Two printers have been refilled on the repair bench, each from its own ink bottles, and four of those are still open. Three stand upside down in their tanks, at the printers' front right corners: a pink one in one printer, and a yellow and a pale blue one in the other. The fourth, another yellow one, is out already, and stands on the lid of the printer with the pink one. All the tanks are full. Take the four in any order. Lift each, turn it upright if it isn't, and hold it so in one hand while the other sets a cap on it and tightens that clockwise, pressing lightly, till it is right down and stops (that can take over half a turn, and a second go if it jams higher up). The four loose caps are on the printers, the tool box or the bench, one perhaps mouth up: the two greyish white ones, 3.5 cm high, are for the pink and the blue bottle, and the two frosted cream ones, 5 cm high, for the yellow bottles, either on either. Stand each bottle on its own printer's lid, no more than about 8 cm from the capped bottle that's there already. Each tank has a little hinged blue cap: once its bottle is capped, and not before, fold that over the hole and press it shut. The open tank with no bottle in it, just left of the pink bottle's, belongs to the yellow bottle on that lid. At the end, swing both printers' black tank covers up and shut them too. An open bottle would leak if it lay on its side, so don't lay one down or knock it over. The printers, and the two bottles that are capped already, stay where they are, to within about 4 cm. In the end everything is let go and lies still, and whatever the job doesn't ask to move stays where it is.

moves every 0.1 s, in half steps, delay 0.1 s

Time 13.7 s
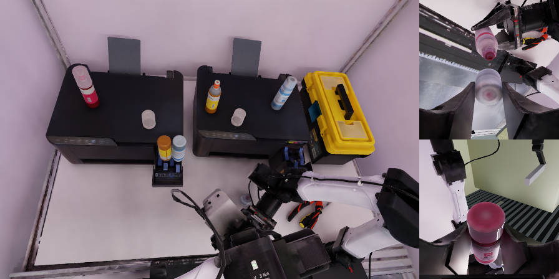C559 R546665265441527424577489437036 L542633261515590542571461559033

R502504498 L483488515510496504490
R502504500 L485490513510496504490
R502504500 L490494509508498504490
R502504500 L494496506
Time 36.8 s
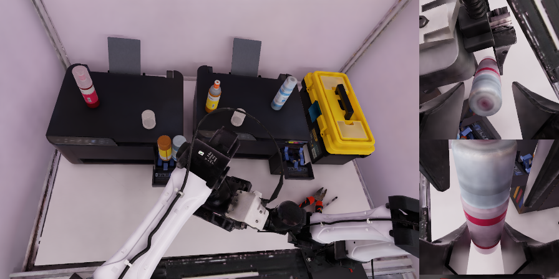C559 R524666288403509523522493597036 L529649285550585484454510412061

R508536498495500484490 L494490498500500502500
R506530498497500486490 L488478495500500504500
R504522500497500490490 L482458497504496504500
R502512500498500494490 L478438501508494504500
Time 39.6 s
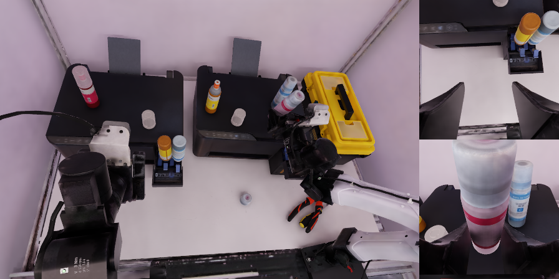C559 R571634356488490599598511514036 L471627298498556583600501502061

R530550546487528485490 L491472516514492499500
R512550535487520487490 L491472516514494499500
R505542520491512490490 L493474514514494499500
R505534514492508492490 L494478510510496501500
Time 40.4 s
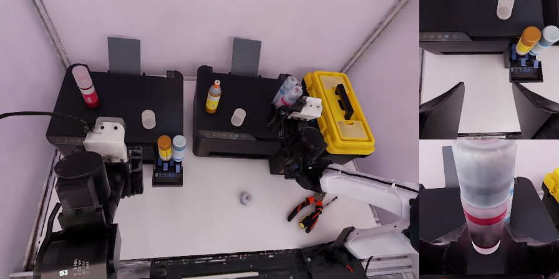C559 R575639363502495600600507499036 L469624300495550586600500506061

R504520506496504494490
R504512504
R504502502
R504496502
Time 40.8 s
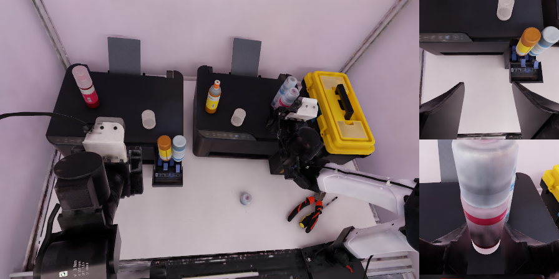C559 R576642364503497600600504497036 L469623300495550587600500506061

R502496500
R500496500
R498496500
R498496500
R498496500
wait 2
R498504500
R498510500498498500490
R498516500496498498490
R498522500
R496528500494498496490
R496530500494498496490
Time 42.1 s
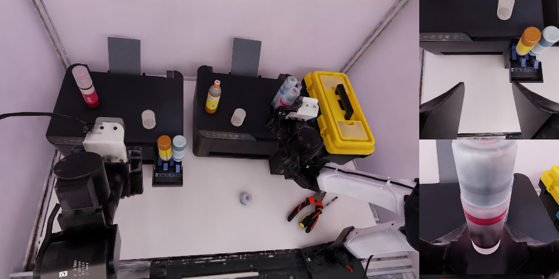C559 R576642364504497600600503497036 L469623300495550586600500506061

R498532500494498496490
R498534500494498496490
R498532500494498496490
R498536500492498494490
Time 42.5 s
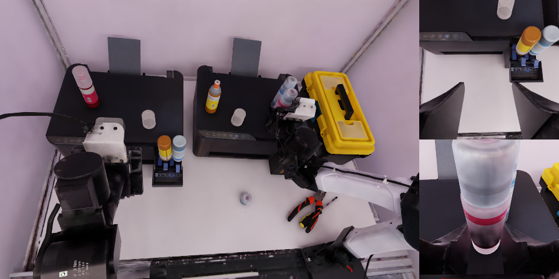C559 R576644365504499600600502497036 L469624300495550586600500506061

R498536498492498494490
R500534498494498494490
R500536496492498494490
R502538496490498494490
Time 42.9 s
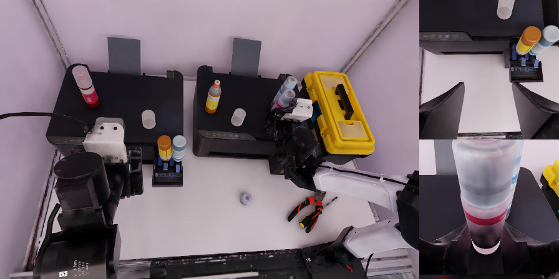C559 R575647365504500600600500496036 L469624300495550586600500506061

R502540494490498492490
R502540494490498492490
R504546492489498489490
R504550492487498489490
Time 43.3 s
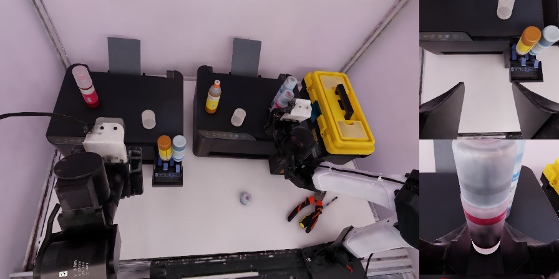C559 R575648365504501600600500496036 L469624300495550586600500506061

R506552490487498487490
R506552490487498489490
R506554490487498487490
R507558488485498487490
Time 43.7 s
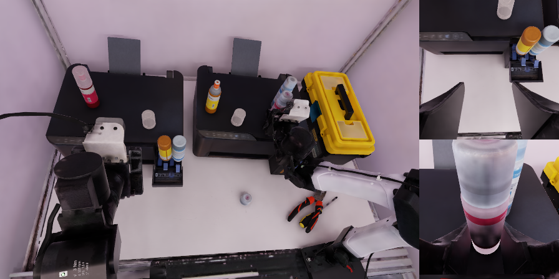C559 R575649365504502600600498496036 L469624300495550586600500506061

R509562488483498485490
R509562488483498485490
R509566486483498485490
R511572485481498483490
R511578485479498481490
R511578485479498481490
R513584483477498481490
R500500500500500500490
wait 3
R500504500
R500504500
R500504500498500500523
R500504498498500500523
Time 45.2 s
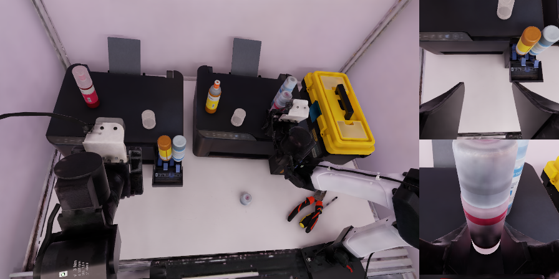C559 R575649365504503600600498496036 L469624300495550586600500506061

R500504500498500500522
R500504498
R500504498
R500504498
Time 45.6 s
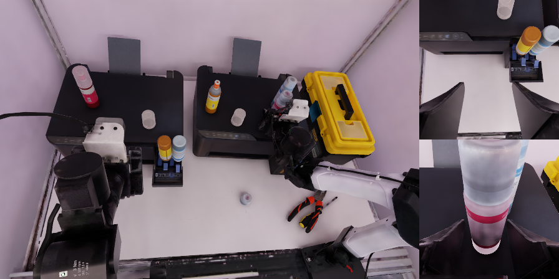C559 R575649365504503600600498496058 L469624300495550586600500506061

R500504500
R499506486498498498500 L512506505498504500500
R497506476500494500500 L524514509498510500500
R494504456500490500500 L543524514496518500500
R497504440500486500500 L559536519496526500500
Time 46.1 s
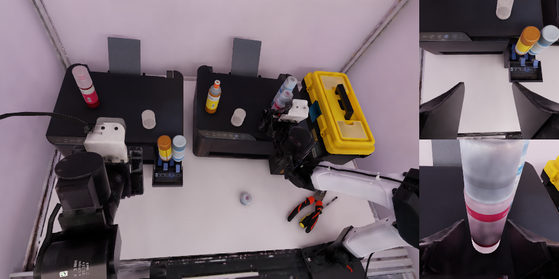C559 R575650365504504600600497497058 L470624300496550586600500505061

R490500421500478498500 L581554522492534500500
R484496413498474498500 L595568523490540499500
R462490416496458498500 L617578522490548501500
R438486421494446496500 L629582521492552502500
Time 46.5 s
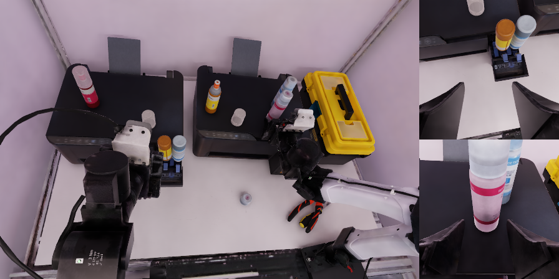C559 R575647355496502600600498504058 L482629302511553584599500488061

R403482435494428494500 L641588515494554504500
R377488444492414494500 L648588513498554504500
R351488446490400492500 L650590508500552506500
R331474445490392496500 L646592505502550506500
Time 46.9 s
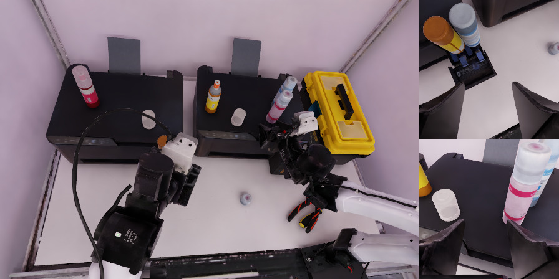C559 R563642347467504594594499533058 L503642303533558574591500459061

R331466441490388499500 L638596499502544508500
R341480438488390497500 L632600495504540508500
R367510437486400493500 L629604492504536508500
R387522438484408493500 L625606492506532506500
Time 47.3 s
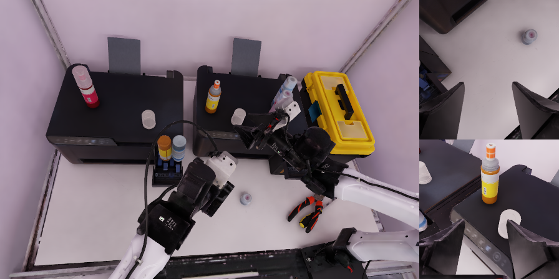C559 R541635342427505568568501573058 L525658300549562561577501436061

R413526444486424495500 L622600502506524502500
R432520453488436497500 L620594508508520500500
R454518466490454499500 L609582518506512496500
R467516476494468500500 L597578521504506492500
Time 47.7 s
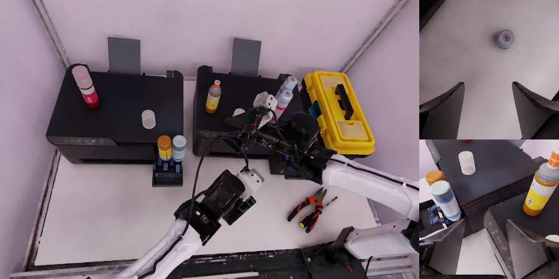C559 R528638337409511540540505591058 L544675299556565551566503425061

R481512485496480500500 L575566520502498490500
R491508490496488500500 L563554521501494490500
R494502492498492502500 L541544512498492494500
R496500496 L526542505496492498500
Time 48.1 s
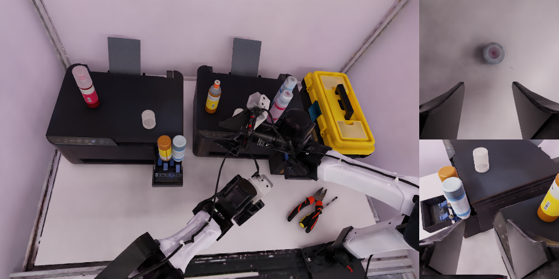C559 R525640335406513531532507594058 L553688301557567548563501423061

R496500496 L518522503498494498500
R496500498 L516506503500496496500
L514496503502496496500
L514496503502496496500
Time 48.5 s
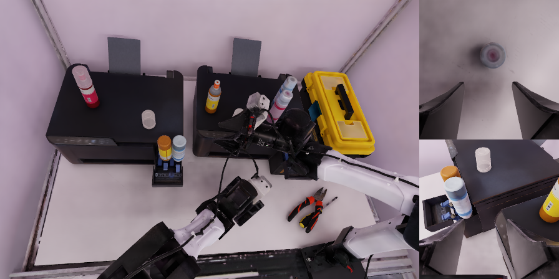C559 R525640335405513530531507595058 L554692301556568547564500423061

L512496501
R498494500 L512498501
R500494502 L510498501
R500494502 L508500500
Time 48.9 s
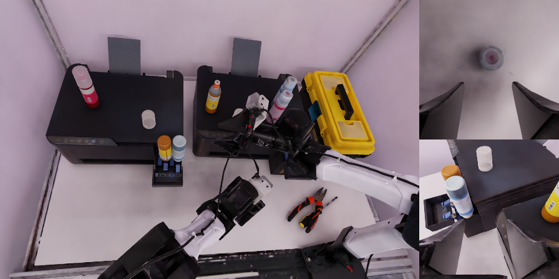C559 R525640334405513529530508595058 L555692301556567548565500424061

hold
hold
hold
hold
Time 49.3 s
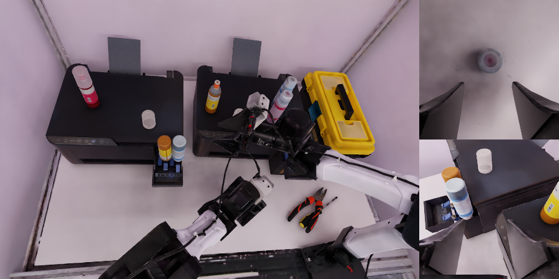C559 R525639335405512529530508595058 L556692301556567549566500425061

L508502506
L517504511
L525514517
L529524517498502504500
L527532519496502504500
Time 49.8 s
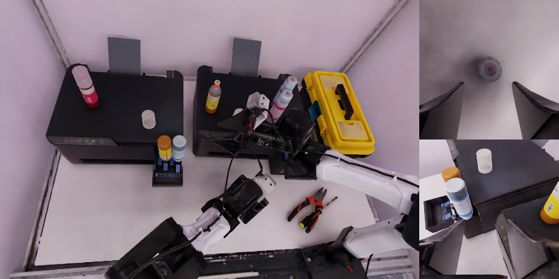C559 R525639335405512529530508595058 L559693303556567549566500425061

L527532521496502506500
L521528517
L515524513
L504520502498502504490
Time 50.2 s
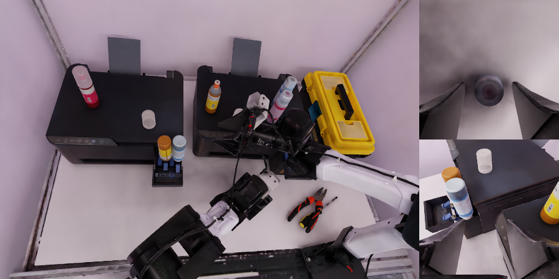C559 R525639335405512529530508595058 L563698307555569547566500425061

L498516496496502504490
L494510496498502504485
L494510494498502504492
L492510494498502504494
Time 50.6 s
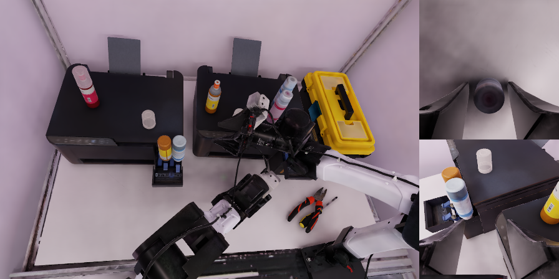C559 R525639335405512529530508595058 L564699307554569547566500425047

L492510494
L492510494
L492510494
L492510494498502504460
L492510494498502504460
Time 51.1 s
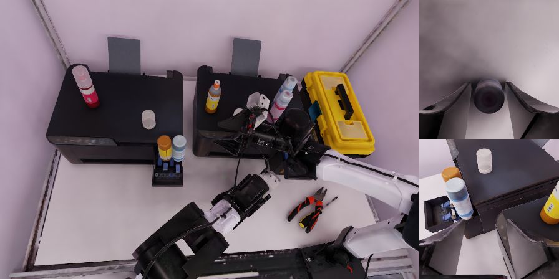C559 R525639335405512529530508595058 L564699307555569547566500424039

L492510494498500504466
L492510496498500504466
L492510496498500504466
L490502494
L488494491500500502490
L488480491502500498490
L488466491504500496490
L490452494506500492490
L496440498508500490490
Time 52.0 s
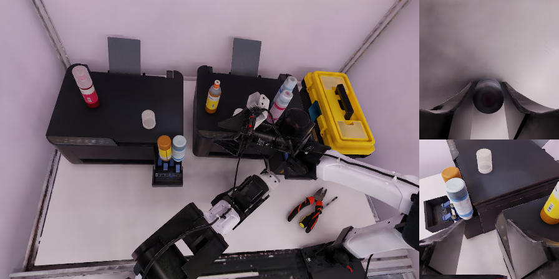C559 R525639335405512529530508595058 L563699306555570547565500424034

L502442502508500490490
L504452504508500490490
L502466502506500492490
L502472502504500494490
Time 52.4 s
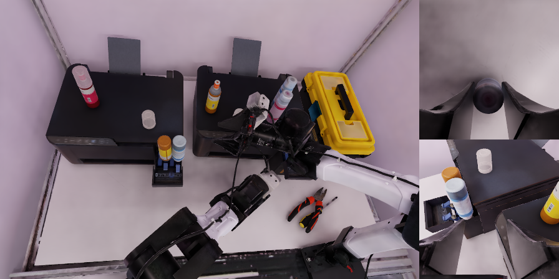C559 R525639335405512529530508595058 L563695306556568548565500424034

L502470502506500494490
L502470502506500494490
L502472502504500494490
L500480502504500496490
L500492500
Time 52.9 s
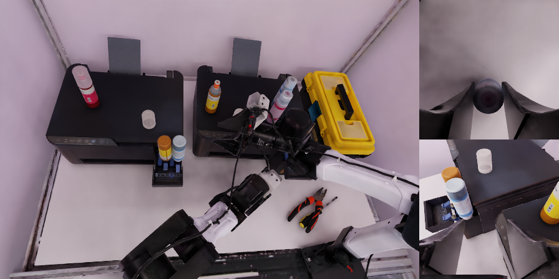C559 R525639335405512529530508595058 L564692307557566549565500424034

hold
L498506500
L500504500
hold
